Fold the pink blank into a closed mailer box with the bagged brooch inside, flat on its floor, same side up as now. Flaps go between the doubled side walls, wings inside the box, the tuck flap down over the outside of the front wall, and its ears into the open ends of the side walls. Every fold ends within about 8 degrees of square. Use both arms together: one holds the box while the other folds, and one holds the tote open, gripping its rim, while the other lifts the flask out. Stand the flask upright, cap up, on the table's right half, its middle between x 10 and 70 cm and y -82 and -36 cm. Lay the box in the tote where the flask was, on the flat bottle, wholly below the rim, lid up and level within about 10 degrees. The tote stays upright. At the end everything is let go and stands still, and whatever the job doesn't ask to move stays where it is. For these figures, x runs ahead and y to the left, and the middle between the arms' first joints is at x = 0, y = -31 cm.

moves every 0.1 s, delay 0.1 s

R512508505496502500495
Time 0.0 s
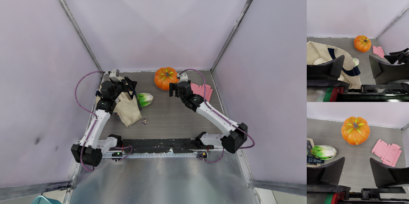C560 R537675376489544589599499512088 L456654379539514591587463468088

R524516509491504501495
R534523513487506501500
R526520510489504501500
R522519508489503502495
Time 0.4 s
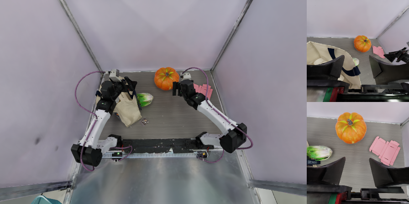C560 R544679379494551586600499507083 L456654379539514591587463468088

R522516509489502503495
R529518513487504504500
R524512511490504503500
R521508511491503503494
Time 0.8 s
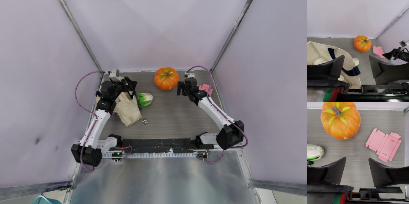C560 R554688381499562578600501501079 L456654379539514591587463468088

R521506512491502503494
R528509517490503503500
R524506514492503502500
R523509511491502502495
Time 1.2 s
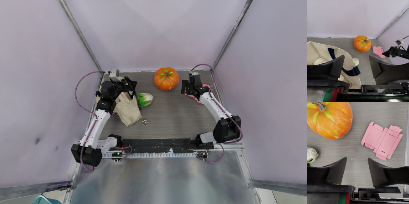C560 R562694385501571571600504495074 L456654379539514591587463468088

R523508512491501502495
R529510516490503502500
R525507513492503501500
R524509511491502501494
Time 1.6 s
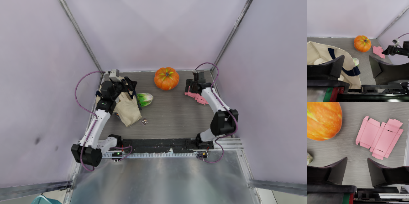C560 R571699388503578562599505489070 L456654379539514591587463468088

R525509512491502501494
R532511517489503502500
R527509512492503501500
R526511510490502501495
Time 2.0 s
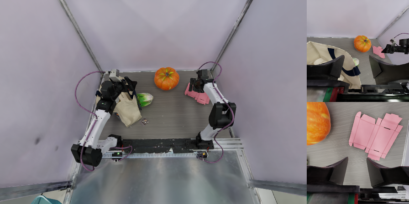C560 R579705392505585553598505483065 L456654379539514591587463468088

R525510509490502501495
R531512515488503502500
R526510510491502501500
R528513507489503501494
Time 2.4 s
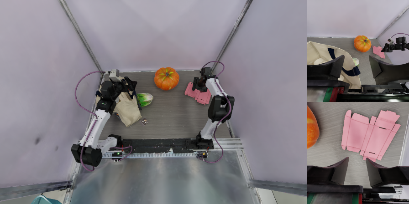C560 R588710397506590544597504478060 L456654379539514591587463468088

R527512506488502501494
R531511513488503502500
R526511508490503502500
R523511501489503502495
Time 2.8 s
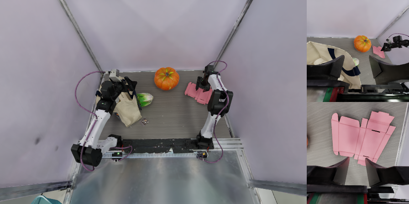C560 R596716401507594534596502473055 L456654379539514591587463468088

R517507499491501501495
R516503503492501501500
R516504502493501501500
R514504499493501501500
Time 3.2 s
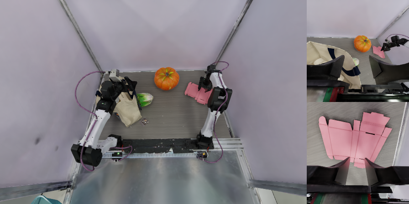C560 R602720403507596526595501470051 L456654379539514591587463468088

R512502498494501501500
R510501498495500501500
R510500499495500500500
R510500499495500500500
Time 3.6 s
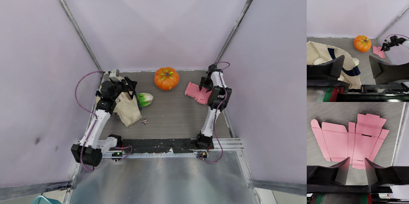C560 R605722404507597521595501468051 L456654379539514591587463468088

R510501500495501500500
R507500498496500501500
R505498496
R504496495
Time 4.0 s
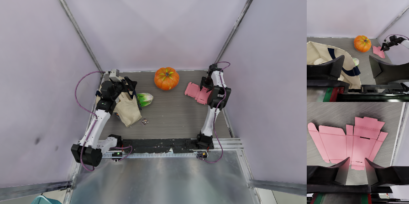C560 R607723405506598519595500468051 L456654379539514591587463468088

R503495497
R503495498
R503495499
R503496499
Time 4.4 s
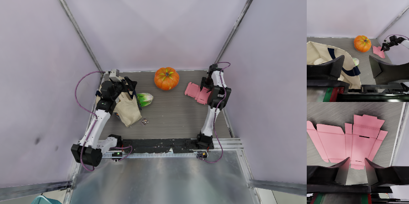C560 R607723404506598518595500468051 L456654379539514591587463468088

R502499498
R501501498
R500502499
hold
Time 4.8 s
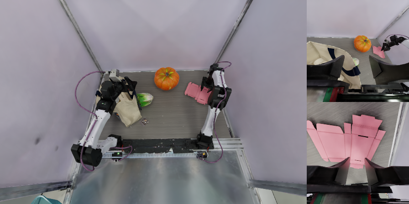C560 R608722403506598517595500468051 L456654379539514591587463468088

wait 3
R501508500
R501516500501501499500
R501516500
R501520498
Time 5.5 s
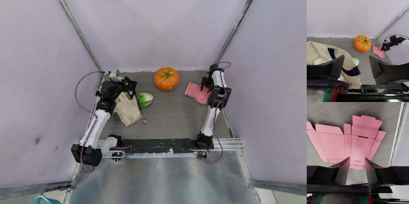C560 R608724403506598517595500468051 L456654379539514591587463468088

R502518500
R502519500
R501514499
R501511500
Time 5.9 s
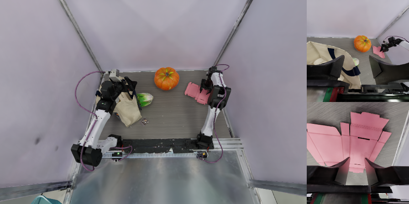C560 R608729403506599516595500468051 L456654379539514591587463468088

R501511500
R500512499
R500513498
R500514498
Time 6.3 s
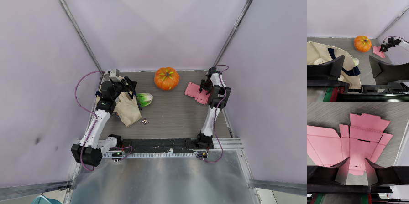C560 R608731403506598517595500468051 L456654379539514591587463468088

R500514498
R500512498
R500511497
R500509497
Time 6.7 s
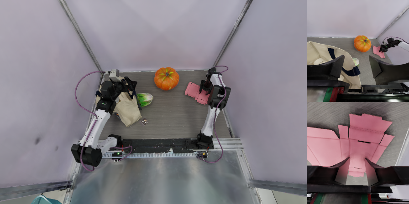C560 R608733404506598518595500468051 L456654379539514591587463468088

R500509496
R500509496
R500509495
R499507496
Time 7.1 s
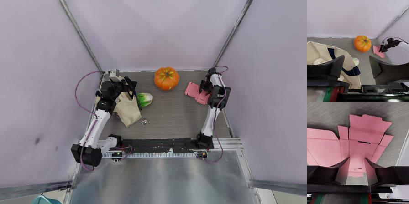C560 R608733404506598518595500468051 L456654379539514591587463468088

R499507496
R487507488499498501500
R475506481499495501500
R464506474498492501500
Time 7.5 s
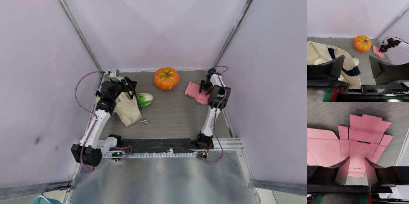C560 R608733404507598521595500468051 L456654379539514591587463468088

R457507468496490501500
R450507466494488501500
R447507465494487502500
R447506464494487502500
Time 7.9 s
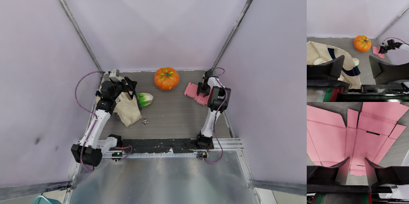C560 R600733398508597523597499475050 L456654379539514591587463468088

R448506463494487502500
R449506463494487502500
R449505464495487503500
R449505464495488504500
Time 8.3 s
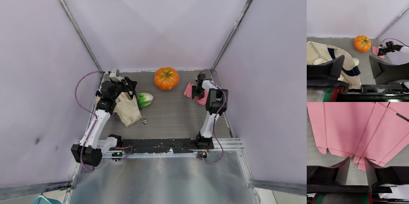C560 R588733390507597523599496488050 L456654379539514591587463468088

R449504464495489504500
R461504471495492504500
R464504473496494504500
R470504475496495503500
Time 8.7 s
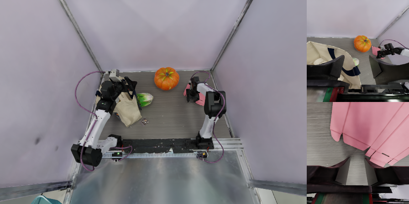C560 R576733384503597522600497499050 L456654379539514591587463468088

R473504475496496503500
R472504476495495503500
R500500500500500500500
hold
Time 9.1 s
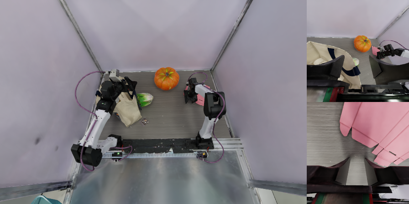C560 R572733381502597523600497503049 L456654379539514591587463468088

R503499501
hold
R501486500500500500515
R502474500500500500515
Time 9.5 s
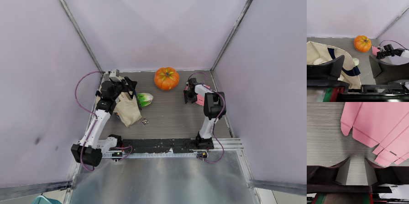C560 R572733381502597523600497503051 L456654379539514591587463468088

R513473498499507501517
R523473498500515501507
R533478496501522502511
R535480494501525502507
